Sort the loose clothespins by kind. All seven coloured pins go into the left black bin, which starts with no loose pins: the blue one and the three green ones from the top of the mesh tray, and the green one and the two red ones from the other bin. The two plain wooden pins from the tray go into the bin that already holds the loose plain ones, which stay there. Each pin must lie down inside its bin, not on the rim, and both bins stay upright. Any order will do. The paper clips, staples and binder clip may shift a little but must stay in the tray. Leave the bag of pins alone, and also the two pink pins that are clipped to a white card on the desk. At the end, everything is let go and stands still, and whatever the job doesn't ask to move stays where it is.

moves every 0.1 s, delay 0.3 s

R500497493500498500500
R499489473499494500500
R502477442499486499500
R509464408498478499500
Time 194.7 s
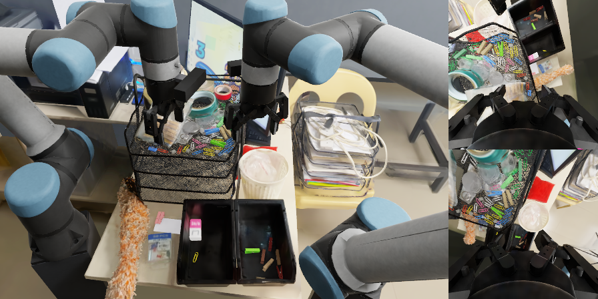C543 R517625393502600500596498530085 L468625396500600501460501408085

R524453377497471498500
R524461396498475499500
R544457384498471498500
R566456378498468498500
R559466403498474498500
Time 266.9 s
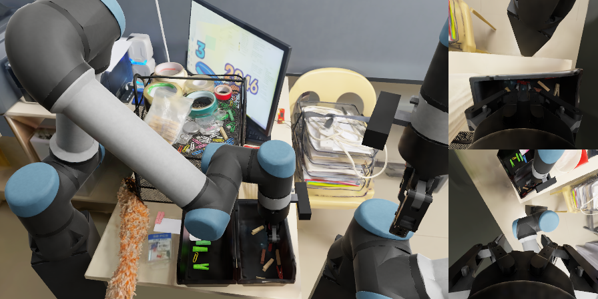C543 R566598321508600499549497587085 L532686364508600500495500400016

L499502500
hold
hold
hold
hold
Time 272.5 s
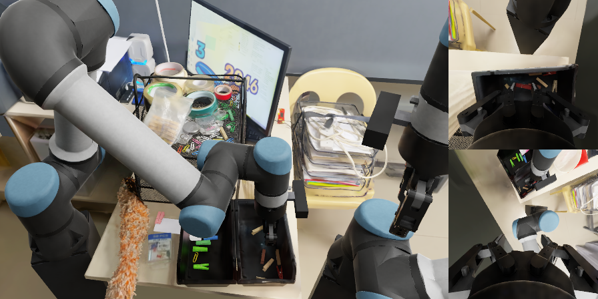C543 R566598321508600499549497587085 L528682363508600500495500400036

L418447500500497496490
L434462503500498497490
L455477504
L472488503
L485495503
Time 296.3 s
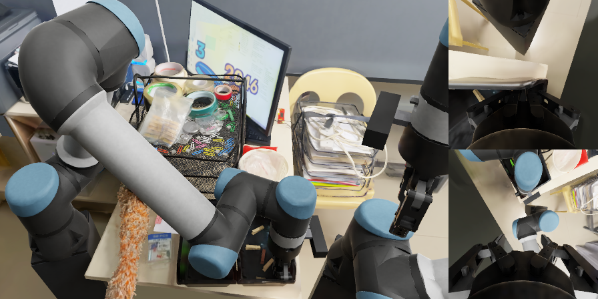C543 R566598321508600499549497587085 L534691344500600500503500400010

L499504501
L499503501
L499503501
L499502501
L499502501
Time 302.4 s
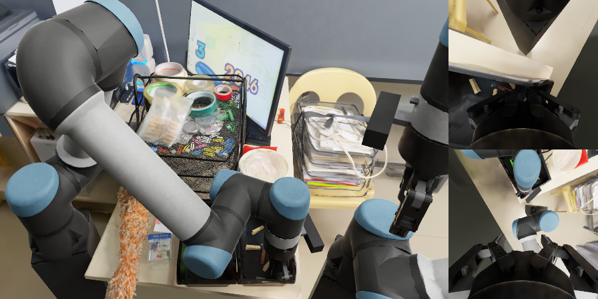C543 R566598321508600499549497587085 L532693344501600500525500403010

L491501501500475502500
L491501500500475501500
L491502500500476501500
L492501500500476501500
L493501500500482501500
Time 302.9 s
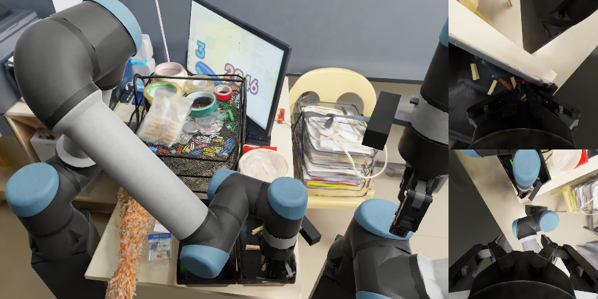C543 R566598321508600499549497587085 L530693344501600500549500413010

L494501500500487501500
L495501500500493501500
L496501500500496501500
L498497500
L499493500
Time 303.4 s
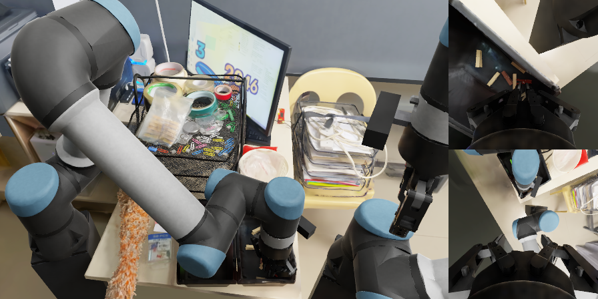C543 R566598321508600499549497587085 L529693344501600500566500425010

L499487500500500501508
L499481499500500501508
L500476499499500500508
L501476499499500500508
L501480499
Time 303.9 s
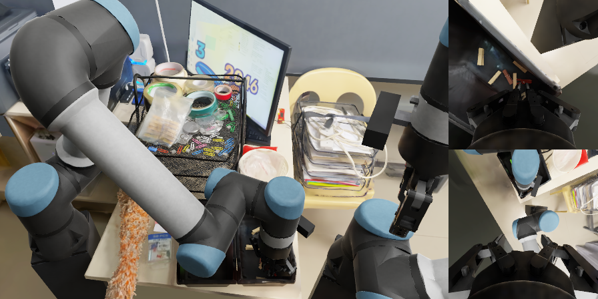C543 R566598321508600499549497587085 L529692345500600501568500427010

L501486499
L502490499
L502492499
L502494499
L502494499
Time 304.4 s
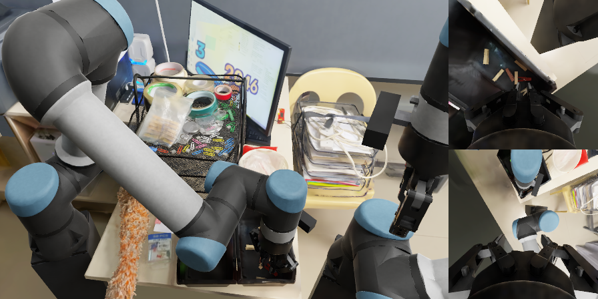C543 R566598321508600499549497587085 L528687345499600500568501427018

L501495499
L501496499
L500498499
hold
hold
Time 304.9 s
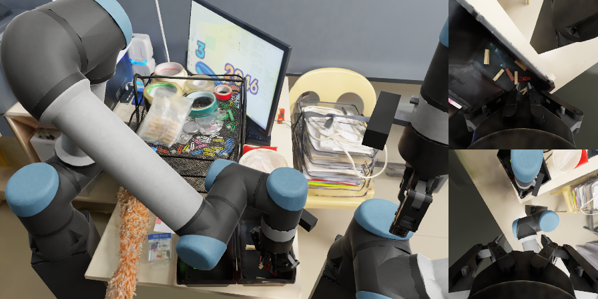C543 R566598321508600499549497587085 L529686344500600500568500427018

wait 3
L500502500500504499500
L501502501499508499500
L501503501499514498500
L501503501498519497500
L501503502497525495500
L501503502497530494500
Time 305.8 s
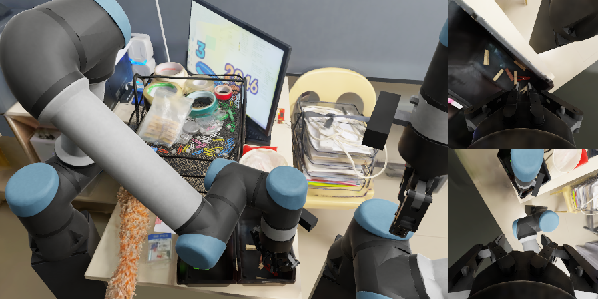C543 R566598321508600499549497587085 L529686344500600499566499425018

L502503503497534493500
L502503503497537492500
L502503504497540491500
L502502504498542490500
L501502504499544489500
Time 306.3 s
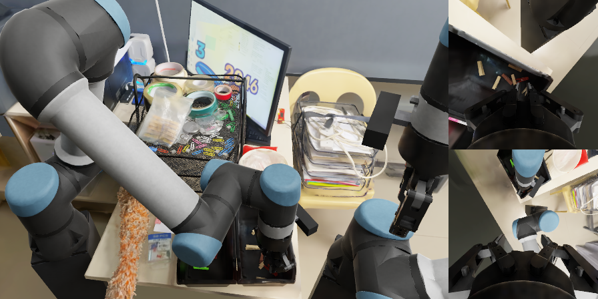C543 R566598321508600499549497587085 L529686345505600496544494410018

L501501504499544488500
L500500505500544488500
L500500505501543487500
L500499505501541487500
L500499505502539488500
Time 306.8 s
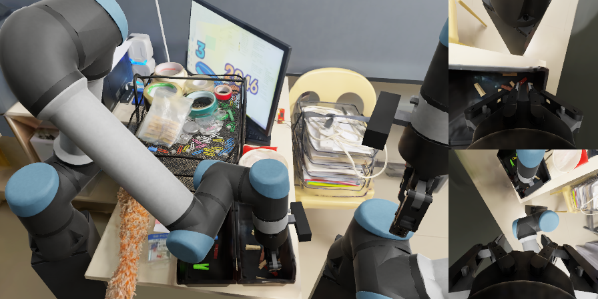C543 R566598321508600499549497587085 L530687345512599490501490400018

L500499504502536488500
L499499504502532489500
L499499503502527491500
L499499503502521492500
L499499502502515494500
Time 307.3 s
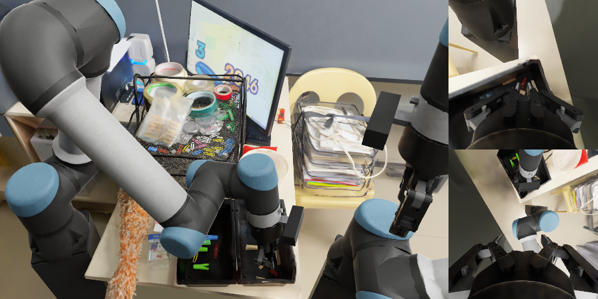C543 R566598321508600499549497587085 L530687347519597485458494409018

L499499502501510496500
L500499502501506498500
L500499501500503499500
hold
hold
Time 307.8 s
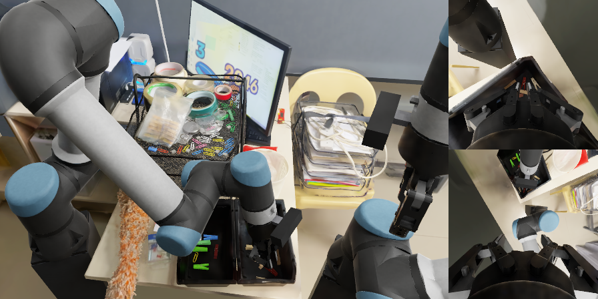C543 R566598321508600499549497587085 L530687347523596482440499420018

hold
hold
hold
hold
L501504499500500500505
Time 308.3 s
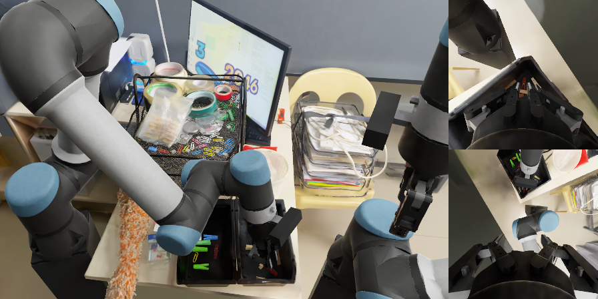C543 R566598321508600499549497587085 L530687347523596482438500421018

L502508498500499500505
L502512498500499500505
L502516498501499500505
L502518498
L502518498
L501517498
L501514499
